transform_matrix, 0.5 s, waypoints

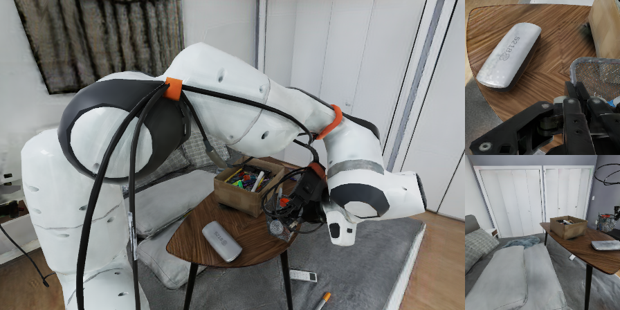R 416 -126 138, 3 82 -57, 99 5 11, 5. Camera -73 -339 590, 72 53 -44, 58 -81 -3
matrix: -0.119 0.992 0.028 0.416 0.572 0.045 0.819 -0.126 0.812 0.114 -0.573 0.138; gripper: 0.005

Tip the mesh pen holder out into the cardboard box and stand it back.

matrix: -0.090 0.996 -0.005 0.439 0.744 0.070 0.665 -0.087 0.663 0.056 -0.747 0.169; gripper: 0.000
